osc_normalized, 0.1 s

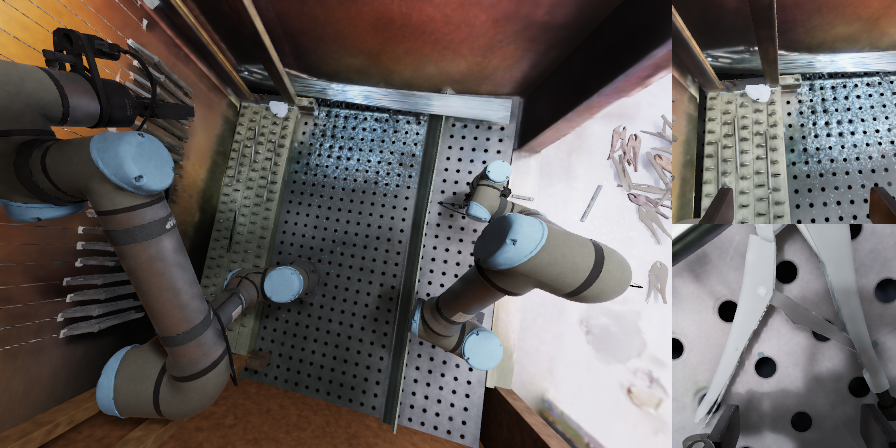R 537 -289 43, -1 -13 -99, -89 45 -5, 80. L 370 546 718, 48 0 -88, 2 -100 1, 87. Camera 186 61 1165, 7 17 -98, 27 -95 -14

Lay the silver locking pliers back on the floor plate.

[-0.011, -0.004, 0.039, -0.004, 0.000, 0.015, -0.38, 0.000, 0.000, 0.000, 0.000, 0.000, 0.000, -1.00]
